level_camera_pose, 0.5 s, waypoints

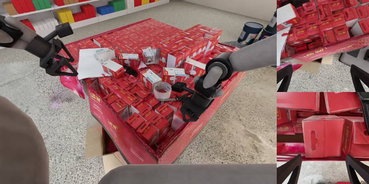R 201 457 307, -6 100 5, 73 1 68, 66. L -238 287 402, 52 82 25, 43 1 -90, 89. Base. Camera 500, -1 73 69, 100 1 0
R550614327494600505573501568066 L440572350552582525543501410089 B500500500

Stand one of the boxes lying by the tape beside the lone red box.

R563599345470593521569506572066
